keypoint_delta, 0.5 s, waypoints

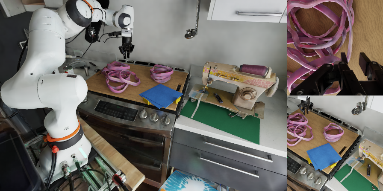R -142 432 1115, -11 99 -2, 70 9 71, 28. Camera 646, -1 59 81, 100 2 0

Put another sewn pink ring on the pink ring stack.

R500576502494498502501500494
